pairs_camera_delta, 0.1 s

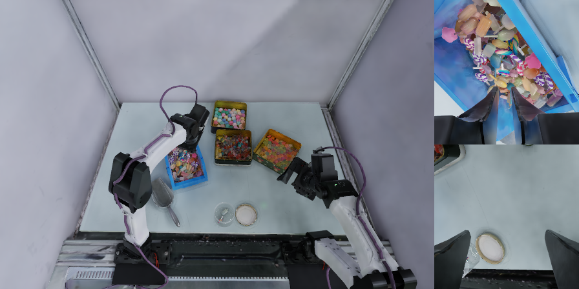R 273 147 887, -19 -4 98, 83 53 18, 84. L -127 17 978, -12 15 98, 91 41 5, 13. Camera 951, 0 -56 -83

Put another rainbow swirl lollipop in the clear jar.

R: position x=+0 y=+0 z=+0 | L: position x=-3 y=+1 z=+9 rotation rx=+0.9 ry=-0.8 rz=-0.1 grip=-1
